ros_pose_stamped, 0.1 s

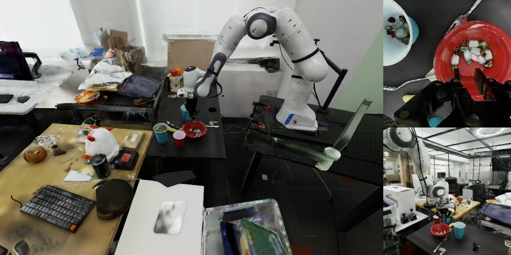R 583 78 134, -3 -4 -100, -89 45 1, 23. Camera 201 1063 926, 28 -71 -64, -93 -37 0
pose: {position: {x: 0.5831, y: 0.0783, z: 0.1344}, orientation: {x: 0.524, y: -0.851, z: 0.010, w: 0.022}}
gripper: {position: 0.0230}

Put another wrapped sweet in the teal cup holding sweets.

pose: {position: {x: 0.5708, y: 0.0973, z: 0.1208}, orientation: {x: 0.577, y: -0.817, z: 0.008, w: 0.011}}
gripper: {position: 0.0237}
